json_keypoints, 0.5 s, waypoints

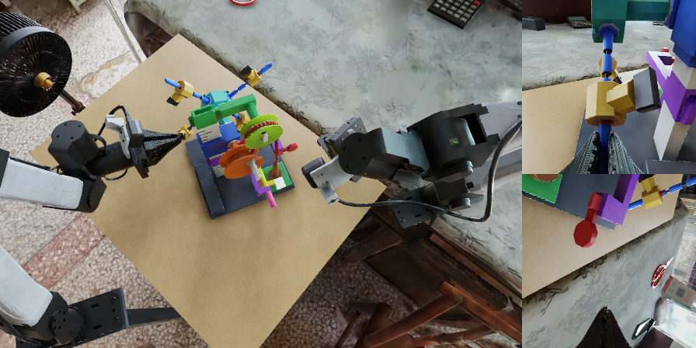R 158 -179 153, 71 30 -64, 55 33 77, 0. L 283 99 100, 7 -99 -10, -100 -7 2, 7. Camera -83 15 709, 36 -10 -93, -32 -95 -2
{"right": {"points": [72.3, -214.9, 228.9, 152.2, -182.2, 145.0, 163.1, -175.6, 160.3]}, "left": {"points": [275.2, 218.3, 112.2, 269.4, 98.2, 100.5, 296.7, 100.1, 99.9]}}

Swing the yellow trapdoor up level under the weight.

{"right": {"points": [7.7, -199.5, 210.8, 101.4, -168.3, 141.9, 111.2, -165.8, 159.2]}, "left": {"points": [273.7, 229.8, 177.0, 270.0, 114.0, 143.4, 294.7, 116.0, 142.9]}}
